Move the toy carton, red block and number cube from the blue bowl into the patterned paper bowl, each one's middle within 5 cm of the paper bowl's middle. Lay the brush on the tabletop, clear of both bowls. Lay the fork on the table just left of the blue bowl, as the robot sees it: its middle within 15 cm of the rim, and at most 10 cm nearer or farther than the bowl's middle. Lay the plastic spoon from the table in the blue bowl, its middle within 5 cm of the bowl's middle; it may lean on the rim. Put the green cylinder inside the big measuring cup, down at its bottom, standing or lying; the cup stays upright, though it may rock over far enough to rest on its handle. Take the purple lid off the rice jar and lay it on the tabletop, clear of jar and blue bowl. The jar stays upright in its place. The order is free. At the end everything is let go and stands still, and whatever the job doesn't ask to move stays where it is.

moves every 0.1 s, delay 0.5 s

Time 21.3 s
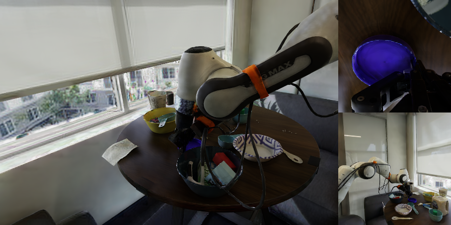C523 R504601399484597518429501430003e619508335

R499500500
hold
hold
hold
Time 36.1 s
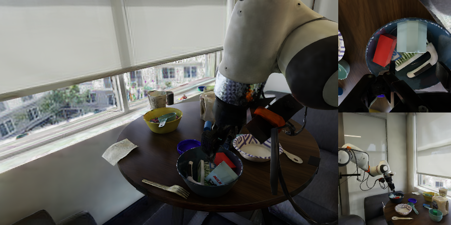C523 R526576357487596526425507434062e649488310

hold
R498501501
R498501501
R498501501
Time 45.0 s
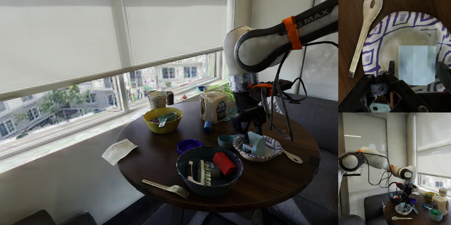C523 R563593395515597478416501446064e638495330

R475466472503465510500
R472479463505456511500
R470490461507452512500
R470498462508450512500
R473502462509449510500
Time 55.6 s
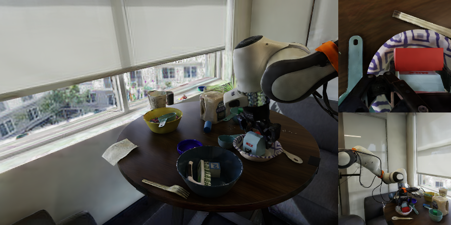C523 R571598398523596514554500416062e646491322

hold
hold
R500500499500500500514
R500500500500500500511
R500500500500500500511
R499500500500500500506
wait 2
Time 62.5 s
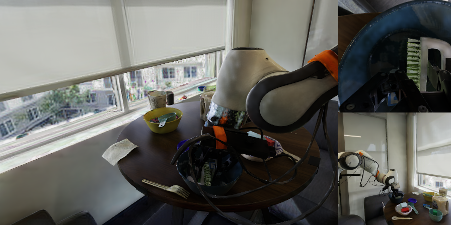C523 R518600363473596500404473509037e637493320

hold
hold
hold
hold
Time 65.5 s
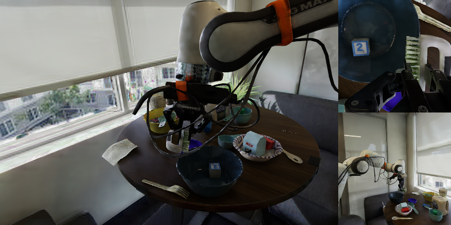C523 R503578378485599497402486511023e622504330

R480539508
R487535505499499498490
R491529503
R493524503
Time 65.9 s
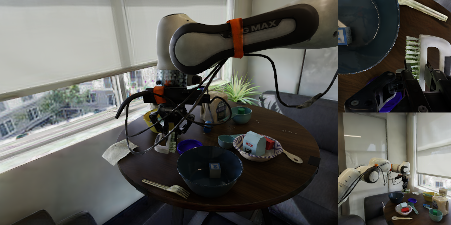C523 R494585385492599493401493513023e609519338

R493520503
R493518503
R494515502
R494513502
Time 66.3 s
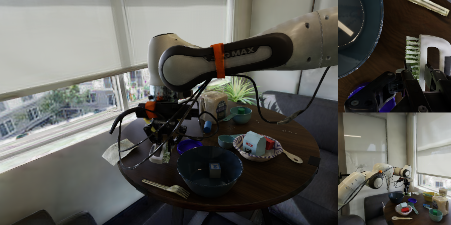C523 R491596386494599491401495513023e604528340

R495511502
R495510501
R495509501500499500514
R495509501500499500513
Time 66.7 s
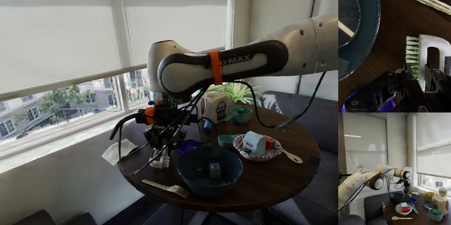C523 R490598387494599491401495513023e603529341

R495508501500499500513
R495506501500499500507
R496503501
R498501501
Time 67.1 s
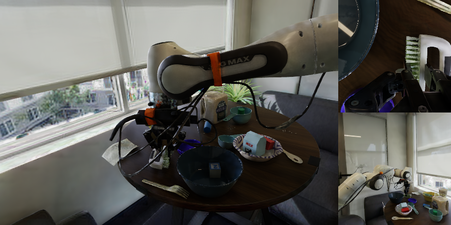C523 R490599387494599491401495513026e602530341

hold
R501498500
R502498499
R502499498
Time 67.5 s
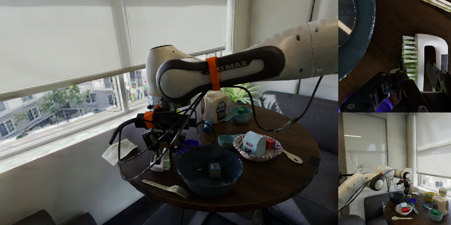C523 R489601387494600492401495513035e602531341

R503500497
R503500497
R502500498
R502500498
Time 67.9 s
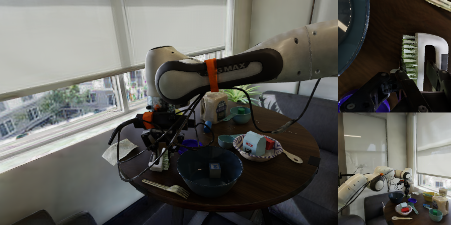C523 R488601388494600492401495512036e601532341

hold
hold
hold
R502488501
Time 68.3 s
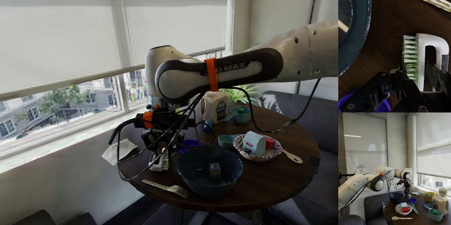C523 R489601387494599492401495512036e601532341

R503475502501500501500
R503454502502500503500
R503438501503500505500
R523441488506500500500
R543452476509499494500
R560474464513500491500
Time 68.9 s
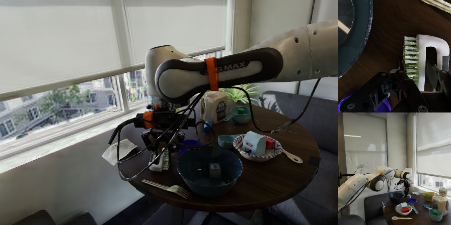C523 R489598387494599492401495512036e602531340

R556490469512500491500
R565501465516501492500
R574508463518502493500
R582510459521501493500
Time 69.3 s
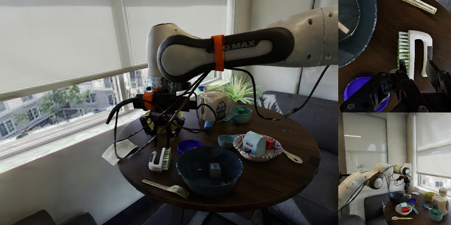C523 R490583386491599495401491511036e605524338

R580512458520501494505
R575516461518500495505
R554514475513500498500
R535509487509500501500
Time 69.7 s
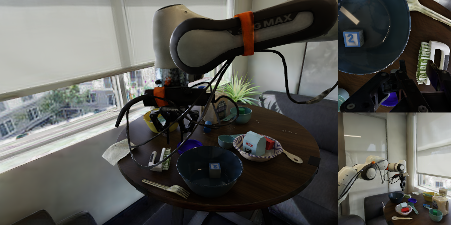C523 R503580377499600506400498509036e616508329

R519504496507500502500
R510501501506500503500
R505500501505500503500
R502499500505500503500
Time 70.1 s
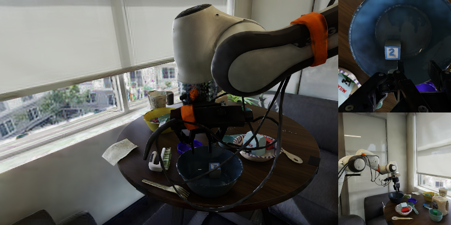C523 R521583366507598520401505509041e629497320

R502499498504500502500
R502498497
R501499497
hold
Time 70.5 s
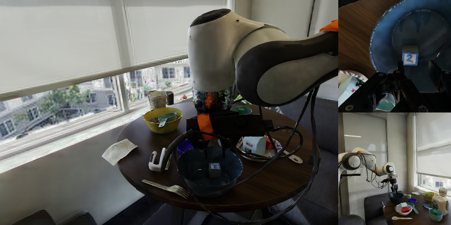C523 R525584366506597523401504510041e635494317

hold
hold
R498500501
R498500501
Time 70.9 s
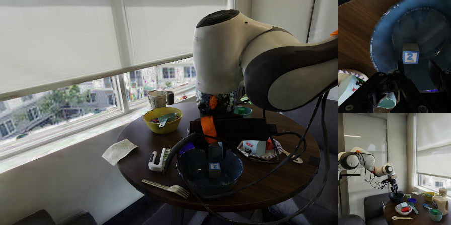C523 R526584365505597526400502510041e636493316

R498500501
R498506500504499500500
R499511499508498501500
R500521502508498501500
R502529504506499500500
R503530506
R502528508
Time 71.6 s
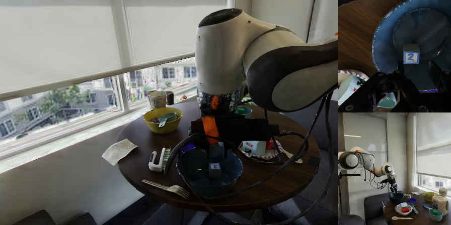C523 R526583365504596527400502509041e637493316

R500523509
R499520510
R499516509
R498513508
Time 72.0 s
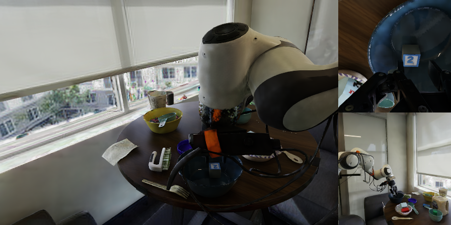C523 R527591366503594534400501508041e636493316

R498510507
R498507506
R499505505
R499504505
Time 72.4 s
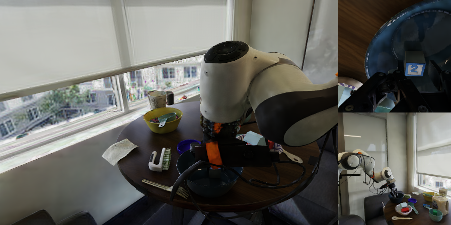C523 R527595367503594534400501508041e635493316

R499503505
R499503504
R499502503
R499501501
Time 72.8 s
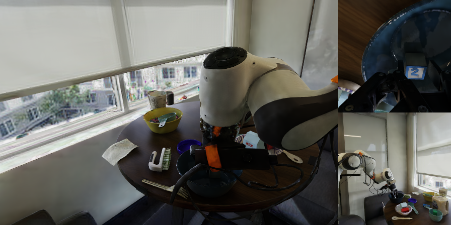C523 R527597368503594534400501508041e634494317

hold
hold
hold
hold
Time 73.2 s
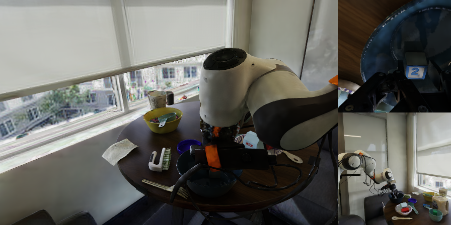C523 R527598369504594534400501508041e634494317

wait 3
R499499500500500500460
R499499500500500500460
R499500500500500500461
R500500500500500500470
R500485497500500500470
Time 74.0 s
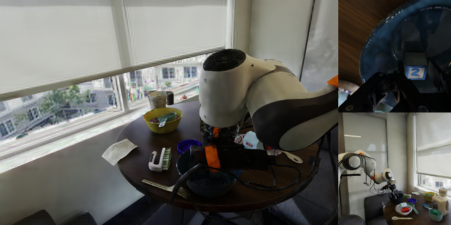C523 R527598369503594534400501508040e633494317

R500470495500500500470
R505446496499498500490
R514427497499496499490
R540434504497486498490
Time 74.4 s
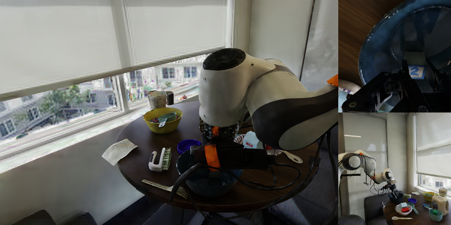C523 R527598369503594534400500508030e634494317

R564450511496477498490
R585472518495470498490
R598488521496467498490
R601497519497465500490
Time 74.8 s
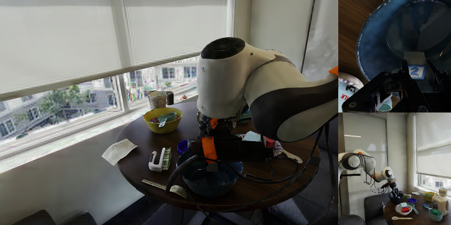C523 R525587370502593536400499508030e637493316

R601500515498464501490
R587506508498468502490
R572512502499473503490
R545512493499482503490
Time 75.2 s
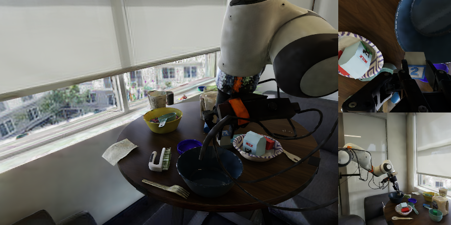C523 R544573380495594534402502479030e656488310

R525510488499489503490
R510506487498493503490
R504503489498495503490
R503502491498496502490
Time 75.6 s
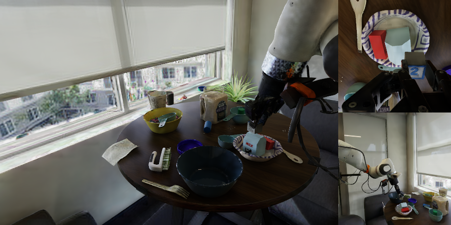C523 R566573387488594531411503455030e672487305

R503501492498497502490
R504500493498498502490
R503499495
R503499498
